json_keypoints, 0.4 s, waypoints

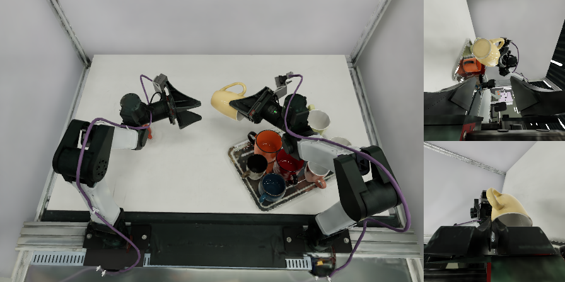R 361 -53 216, 65 76 -4, 21 -24 -95, 7. L 349 66 197, 36 -93 2, -12 -2 99, 89. Camera -182 -6 940, 49 3 -87, 2 -100 -2
{"right": {"points": [283.2, -144.2, 221.0, 358.5, -50.1, 228.2, 364.2, -56.5, 203.0]}, "left": {"points": [305.6, 177.4, 194.6, 342.2, 64.2, 251.4, 355.8, 66.9, 143.1]}}

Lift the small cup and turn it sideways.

{"right": {"points": [301.3, -171.4, 252.8, 377.0, -86.5, 213.3, 377.7, -97.3, 196.4]}, "left": {"points": [295.6, 215.2, 198.0, 348.6, 96.1, 198.2, 339.8, 135.4, 104.9]}}
